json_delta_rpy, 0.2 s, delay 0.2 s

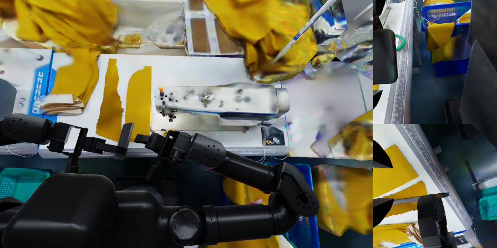R 251 -77 158, 18 62 -77, 35 69 64, 45. L 219 8 114, -13 -70 -70, 15 69 -71, 82. Camera 153 -199 930, 22 -7 -97, -1 -100 7

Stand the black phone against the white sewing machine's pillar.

{"right": {"position": {"x": -0.5, "y": 3.6, "z": 2.1}, "rotation": {"roll": 0.4, "pitch": -0.8, "yaw": 1.2}, "grip": 0.49}, "left": {"grip": 0.43}}
